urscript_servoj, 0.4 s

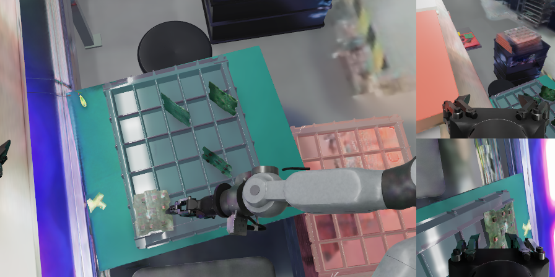R joints 42 50 -106 117 -12 5 -12, 355 55 63, 8 66 -74, 8 74 67, 47. L joints 34 74 -6 -115 -134 26 33, 414 333 532, 78 -22 -59, -27 -96 0, 89. Camera 124 -6 1216, 35 -3 -94, -10 -100 0
servoj([0.7362, 0.8661, -1.8463, 2.0461, -0.2027, 0.0906, -0.2143]) # right
rq_move(121) # right
servoj([0.5862, 1.2949, -0.1129, -2.0098, -2.3380, 0.4583, 0.5742]) # left
rq_move(0) # left

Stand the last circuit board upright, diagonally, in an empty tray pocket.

servoj([0.7135, 0.8894, -1.8365, 2.0472, -0.1820, 0.0453, -0.2172]) # right
rq_move(119) # right
